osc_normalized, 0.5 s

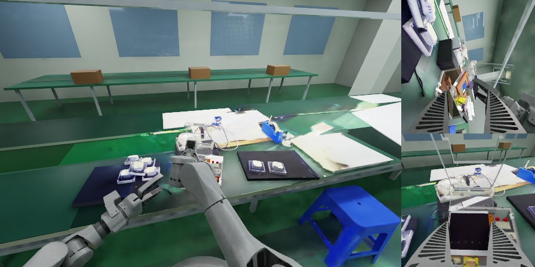R 513 51 167, 82 -10 -57, -12 -99 -1, 87. L 397 208 133, 80 -59 1, -13 -16 98, 85. Base. Camera -117 26 685, 87 0 -50, 0 -100 1

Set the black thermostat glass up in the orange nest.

[0.013, 0.005, -0.026, 0.004, 0.002, -0.009, -0.27, 0.007, 0.015, 0.000, 0.017, -0.011, 0.010, -0.44, 0.000, 0.000, 0.000]
